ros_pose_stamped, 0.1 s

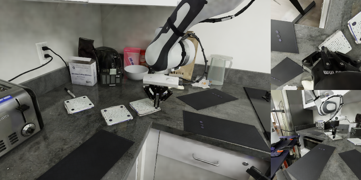R 617 40 41, 1 0 -100, 53 85 1, 12. Camera 42 357 447, 84 -30 -46, -33 -95 3
pose: {position: {x: 0.6166, y: 0.0398, z: 0.0413}, orientation: {x: 0.276, y: 0.961, z: 0.004, w: 0.006}}
gripper: {position: 0.0121}

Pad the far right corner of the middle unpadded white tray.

pose: {position: {x: 0.5809, y: 0.0037, z: 0.0748}, orientation: {x: 0.276, y: 0.961, z: 0.002, w: 0.003}}
gripper: {position: 0.0170}
